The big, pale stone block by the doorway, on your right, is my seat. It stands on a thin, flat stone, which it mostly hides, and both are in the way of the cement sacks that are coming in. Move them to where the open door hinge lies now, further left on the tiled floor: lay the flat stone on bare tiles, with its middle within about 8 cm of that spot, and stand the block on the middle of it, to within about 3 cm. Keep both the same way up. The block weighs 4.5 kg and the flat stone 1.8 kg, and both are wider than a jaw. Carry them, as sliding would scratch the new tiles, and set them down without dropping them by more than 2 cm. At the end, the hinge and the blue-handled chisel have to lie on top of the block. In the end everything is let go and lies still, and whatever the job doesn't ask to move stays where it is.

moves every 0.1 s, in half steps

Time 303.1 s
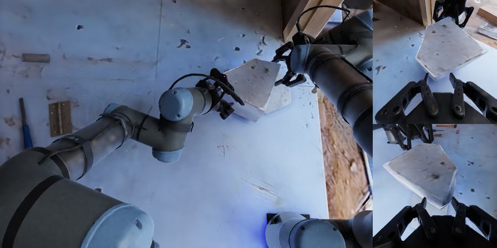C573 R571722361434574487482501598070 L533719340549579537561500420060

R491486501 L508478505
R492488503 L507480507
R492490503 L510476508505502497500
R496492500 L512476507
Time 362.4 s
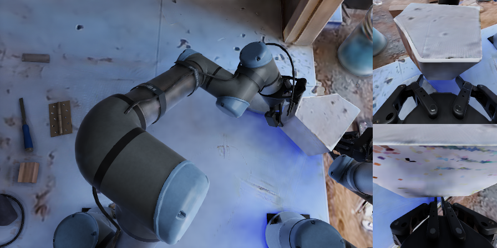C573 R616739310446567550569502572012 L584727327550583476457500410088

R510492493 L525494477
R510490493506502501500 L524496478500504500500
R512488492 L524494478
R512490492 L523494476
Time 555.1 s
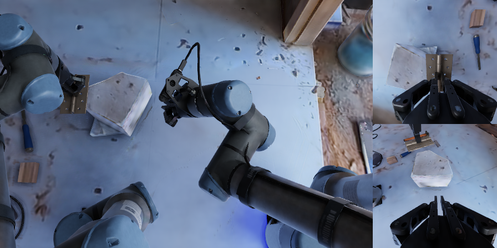C573 R485700326447581525543500590012 L420697336500600500400500507012

L651514517498592501490
L609510506500566500490
L553504501500532500490
L514502500500508500490
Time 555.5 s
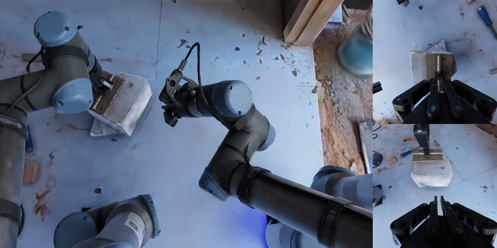C573 R485700326447581525543500590012 L437699337500600500410500543012

hold
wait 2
L500504500
L500504500
L500506500
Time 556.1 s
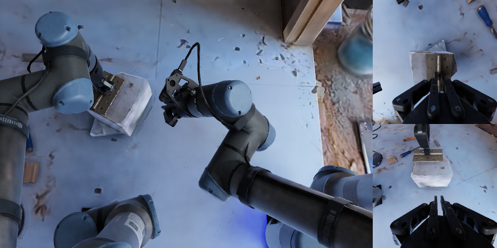C573 R485700326447581525543500590012 L438699337500600500410500543012

L500506500
L500508500
L500508500
L501508497
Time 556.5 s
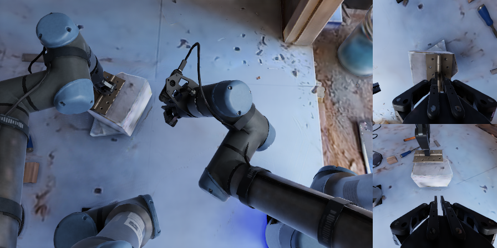C573 R485700326447581525543500590012 L438700337500600500410500543012

L501508497
L500506500
L500506500
L500506500
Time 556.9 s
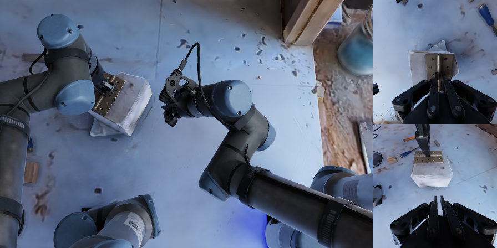C573 R485700326447581525543500590012 L438701337500600500410500543012

L500506500
L500506500
L500508500
L501508497
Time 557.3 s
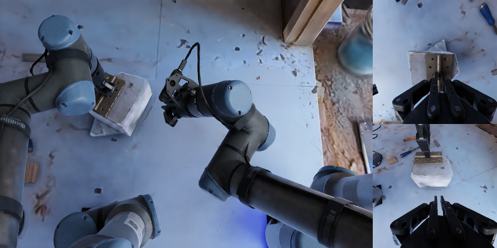C573 R485700326447581525543500590012 L438702337500600500410500543012

L500508500
L502506499
L500506500
L501506497
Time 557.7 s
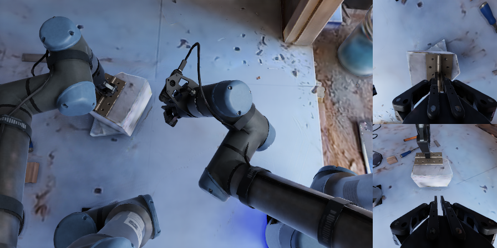C573 R485700326447581525543500590012 L438703337500600500410500543012

L499508498
L500506500
L500506500
L500504500
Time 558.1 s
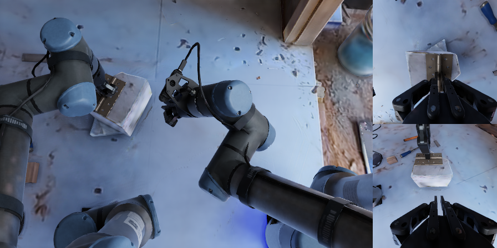C573 R485700326447581525543500590012 L438704337500600500410500543012

L500504500
L500504500
L500500500
hold
L500498500
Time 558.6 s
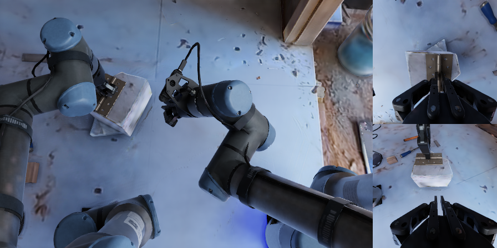C573 R485700326447581525543500590012 L438704338500600500410500543012

hold
hold
hold
hold
L502500499500500500524
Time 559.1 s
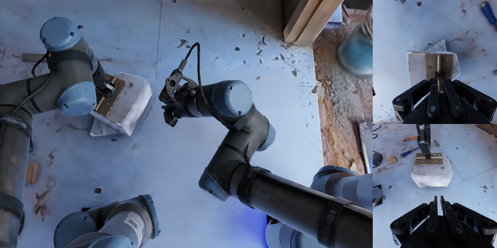C573 R485700326447581525543500590012 L438704338500600500410500543012

L502500499500500500524
L500498500500500500524
L499498498500500500515
L500492500
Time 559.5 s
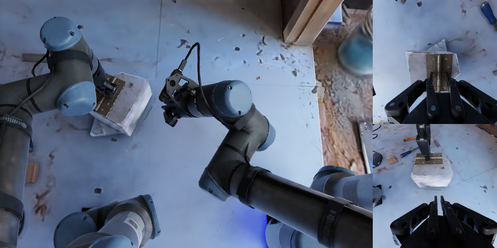C573 R485700326447581525543500590012 L438703338500600500410500543035

L500486500
L488464503
L476444504
L444432510
